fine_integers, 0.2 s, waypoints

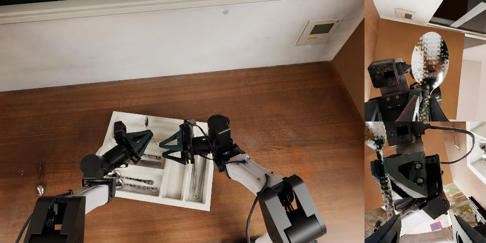R 322 25 206, 2 99 -11, -30 -10 -95, 48. L 371 69 229, 47 -87 14, 12 22 97, 10. Camera 59 -16 917, 45 -3 -89, -10 -99 -2
32195,2454,20572,-16599,2640,2109,4788,37073,6894,22942,13454,4980,2297,1038

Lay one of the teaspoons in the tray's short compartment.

32577,1645,22112,-16381,2318,1692,4850,36514,6654,20010,13891,5458,1661,0
